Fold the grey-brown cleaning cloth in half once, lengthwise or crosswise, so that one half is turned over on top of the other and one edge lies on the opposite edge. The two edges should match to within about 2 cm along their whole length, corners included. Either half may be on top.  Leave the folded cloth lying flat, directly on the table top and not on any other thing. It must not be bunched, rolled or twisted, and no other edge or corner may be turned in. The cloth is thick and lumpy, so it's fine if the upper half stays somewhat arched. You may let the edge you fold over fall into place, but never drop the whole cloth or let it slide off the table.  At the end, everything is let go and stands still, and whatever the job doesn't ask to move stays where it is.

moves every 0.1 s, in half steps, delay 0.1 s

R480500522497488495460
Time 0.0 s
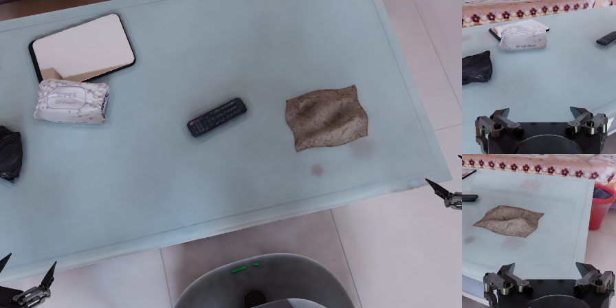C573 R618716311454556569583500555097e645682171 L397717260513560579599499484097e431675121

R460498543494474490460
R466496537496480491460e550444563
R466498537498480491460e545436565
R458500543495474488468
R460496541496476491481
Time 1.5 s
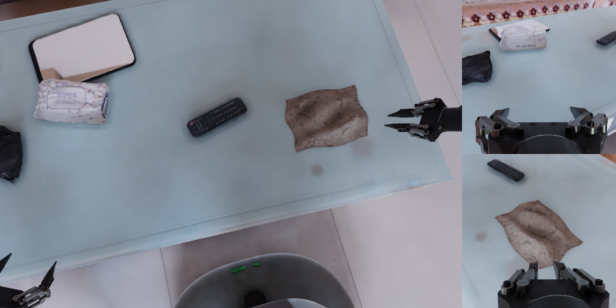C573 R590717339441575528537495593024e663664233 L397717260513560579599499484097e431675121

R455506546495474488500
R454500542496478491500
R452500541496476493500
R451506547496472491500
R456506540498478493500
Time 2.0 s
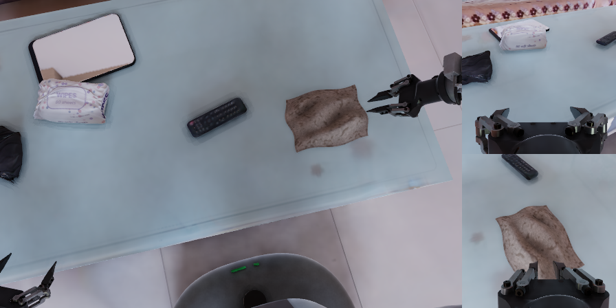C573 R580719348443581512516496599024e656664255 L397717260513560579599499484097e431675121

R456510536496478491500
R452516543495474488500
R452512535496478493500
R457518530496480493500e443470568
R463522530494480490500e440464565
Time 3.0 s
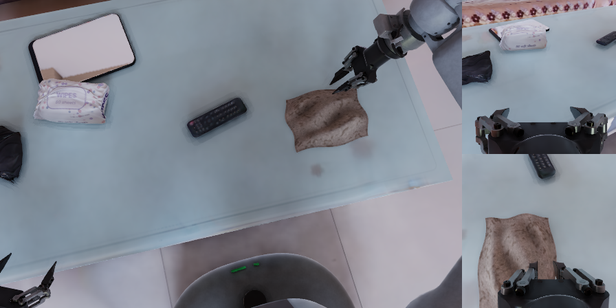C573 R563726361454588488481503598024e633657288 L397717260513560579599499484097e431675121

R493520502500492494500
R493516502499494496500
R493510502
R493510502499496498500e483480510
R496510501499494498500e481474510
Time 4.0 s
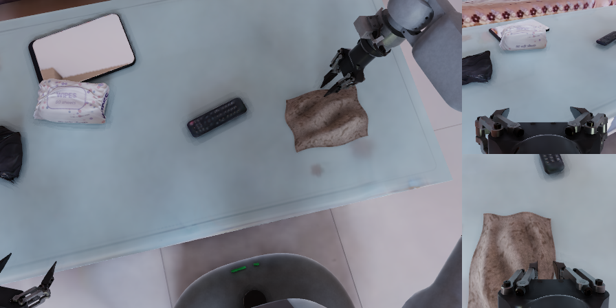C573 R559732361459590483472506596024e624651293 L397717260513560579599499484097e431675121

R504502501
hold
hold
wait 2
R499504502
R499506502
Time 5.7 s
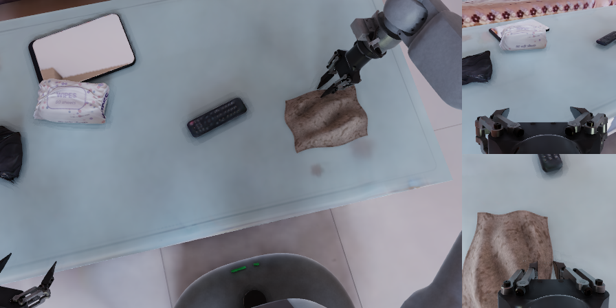C573 R558735363459589483472506596024e621647294 L397717260513560579599499484097e431675121

R502510501
R501510502501502498500
R501514502
R500500500
R500500500
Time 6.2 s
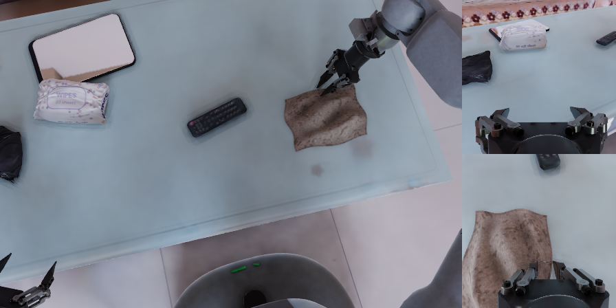C573 R558736364459590483473505596024e619646295 L397717260513560579599499484097e431675121

hold
hold
R502502499500500500475
R502502499500500500475
R502500499500500500486
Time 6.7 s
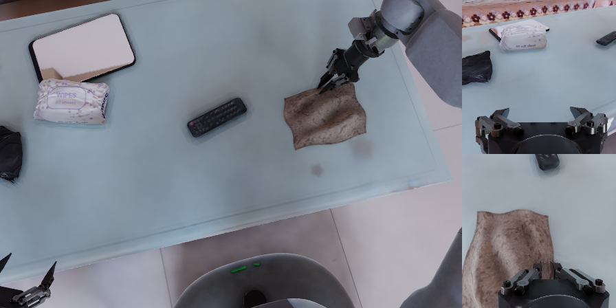C573 R558736364459590483473506596011e619645295 L397717260513560579599499484097e431675121

R502500499500500500492
R501500498500500500492
R500500500500500500492
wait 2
R499488502509500504492
R499476502517500506492
R503458490527500509492
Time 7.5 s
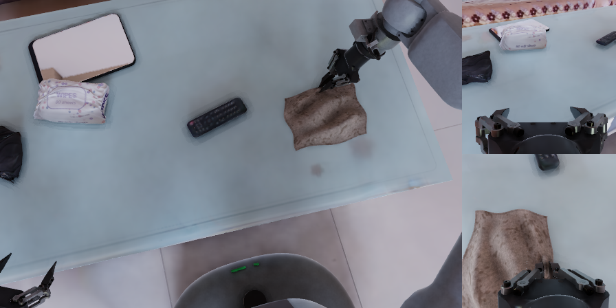C573 R558735364458590487473501596008e623645292 L397717260513560579599499484097e431675121

R502446484532500510492
R504444468532498510492
R506448460532498510492e585500411
R507456450532498512492
R511466443532500512492
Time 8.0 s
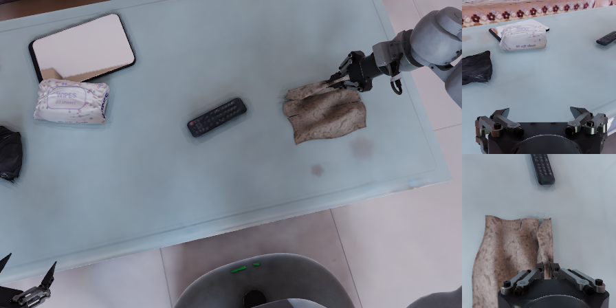C573 R559721361451586514474470592008e642643273 L397717260513560579599499484097e431675121

R512476437532500512492
R511480433532498512492
R512494431532500512492
R512502431534500513492
R510512430531500514492
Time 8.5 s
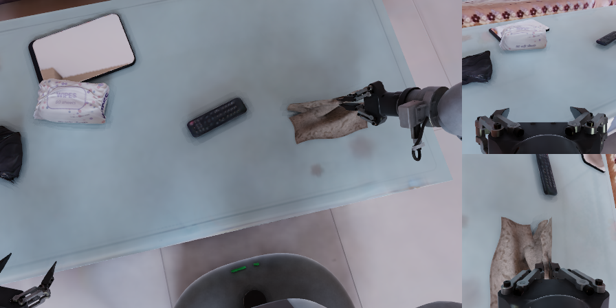C573 R564717347445573540477441577008e659659246 L397717260513560579599499484097e431675121

R508516438529500514492
R504514460518500509492
R504516470514500508492
R504518476517500506492
R506524470513502507492
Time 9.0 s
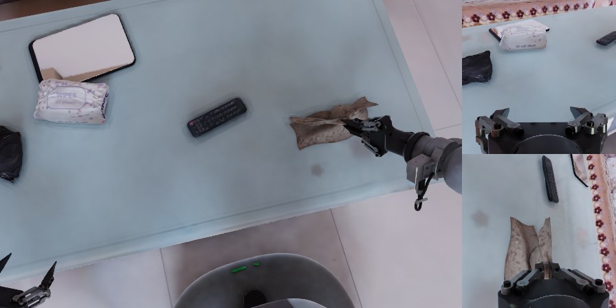C573 R566720337440558554482424562008e662679221 L397717260513560579599499484097e431675121

R504518476511500505492
R502512486507500504492
R501510490507500504492
R500510492508500502492
R501512490503500503492
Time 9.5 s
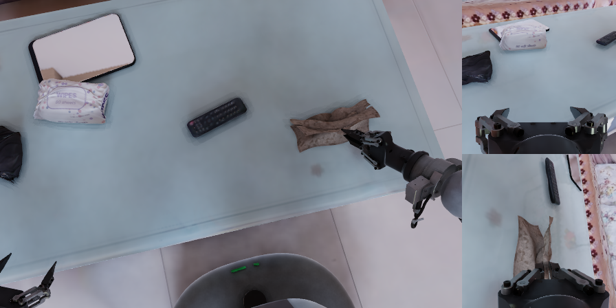C573 R567724333438551559484417554008e660685210 L397717260513560579599499484097e431675121

R500508492503500503492
R502508494506500502492
R500508494506500502492
R500508494503500503492
R500506494
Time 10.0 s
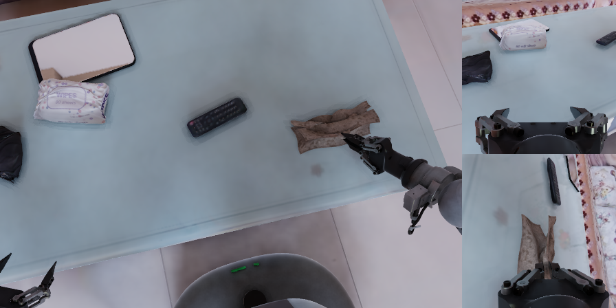C573 R567726332437547562485415550008e659687206 L397717260513560579599499484097e431675121

R501502498
hold
hold
hold
R500498500502500501516
R500500500502500501516
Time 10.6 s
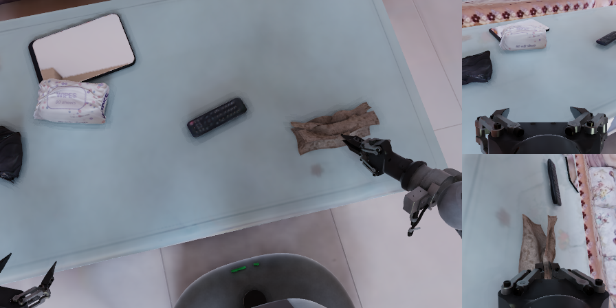C573 R567727331437546562486414550009e659687205 L397717260513560579599499484097e431675121

R501502498500500500513
hold
hold
hold
hold
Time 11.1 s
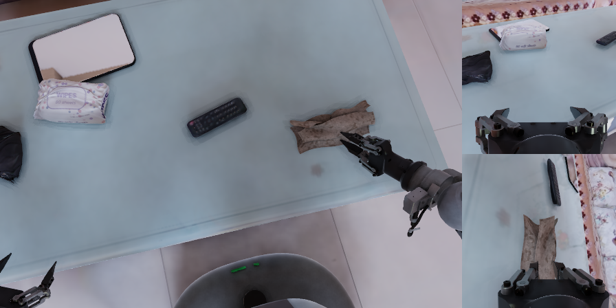C573 R567727331437546562486414550023e658687203 L397717260513560579599499484097e431675121

R519484484
R539468469
R558452469502502501540
R567446474502504501540
R573444480502504501540
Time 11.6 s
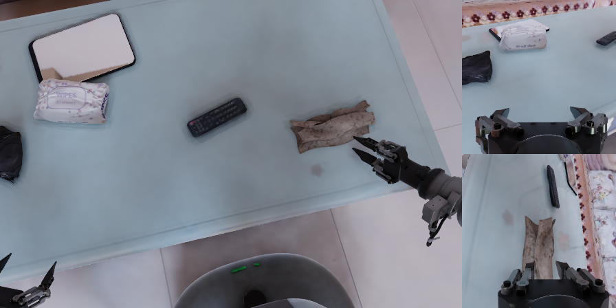C573 R574721325436547561485415550043e655690194 L397717260513560579599499484097e431675121

R574442484502504501540
R550464497502504499532
R522486504502502499518
R502500501500500500506
hold
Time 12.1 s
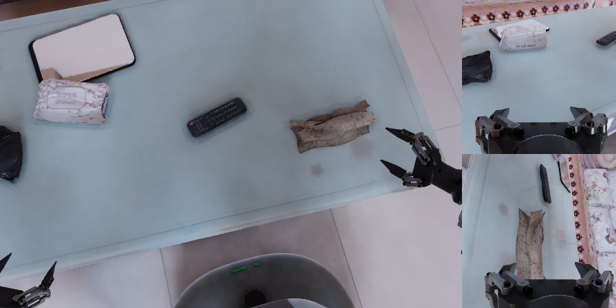C573 R585712322437546562486414549095e652691187 L397717260513560579599499484097e431675121

hold
hold
hold
hold
hold
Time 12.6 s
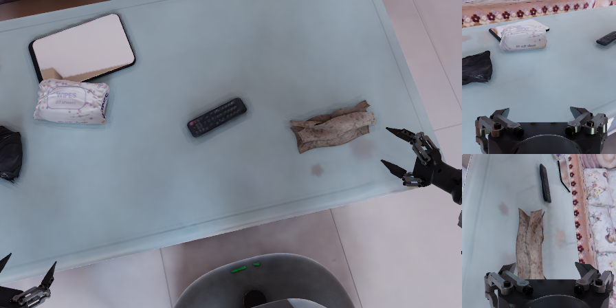C573 R585712322437546562486414550095e652691187 L397717260513560579599499484097e431675121

hold
hold
hold
hold
hold
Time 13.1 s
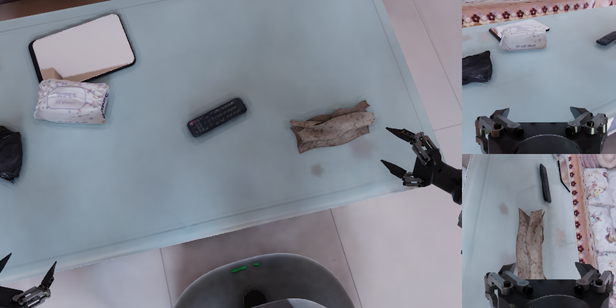C573 R585712322437546562486414550095e652691187 L397717260513560579599499484097e431675121

hold
hold
hold
hold
hold
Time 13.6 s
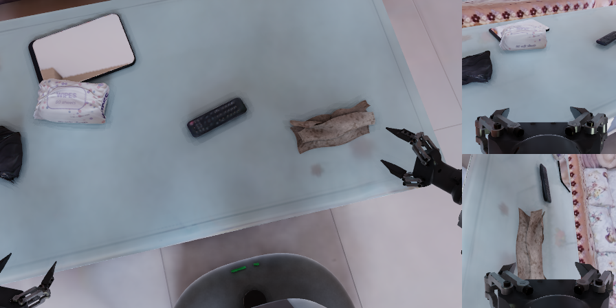C573 R585712322437546562486414550095e652691187 L397717260513560579599499484097e431675121

done
